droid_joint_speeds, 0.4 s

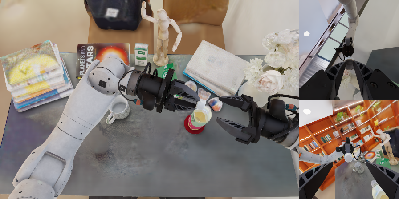R joints 45 29 -66 -111 75 12 60, 311 -197 318, 36 93 -2, 80 -32 -50, 89. L joints 60 -75 -55 -82 -13 -49 -73, 335 -128 320, -35 -94 0, -47 17 -87, 29. Camera 150 1 866, 34 -1 -94, 0 -100 1

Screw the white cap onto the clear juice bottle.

[0.04, 0.00, -0.03, 0.01, 0.00, 0.01, 0.02, 0.00, 0.00, 0.00, 0.00, 0.00, 0.00, 0.00, 0.00, 0.82]
